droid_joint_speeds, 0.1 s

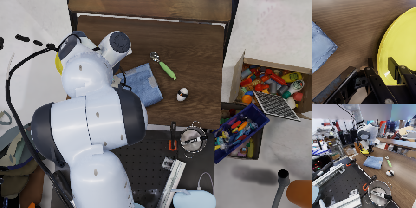R joints 11 43 6 -112 53 158 -24, 580 207 25, 6 40 -91, 16 90 41, 30. Camera 209 -75 1169, 20 3 -98, 8 -100 -1

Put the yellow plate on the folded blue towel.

[0.00, 0.01, 0.00, 0.00, 0.00, 0.01, 0.00, 0.65]
